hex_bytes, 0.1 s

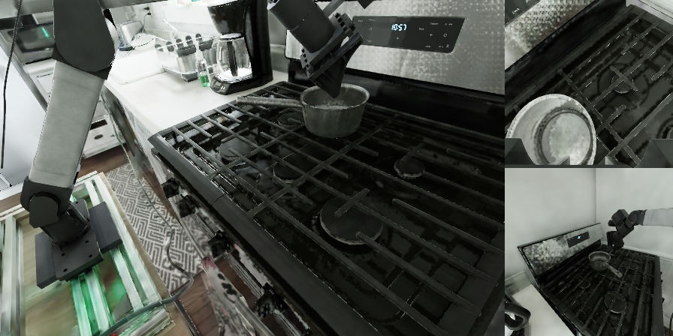R 133 200 503, 66 74 11, -4 18 -98, 40. Camera 365, -8 60 79, 99 13 0

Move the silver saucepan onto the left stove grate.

7FC806800800800800702
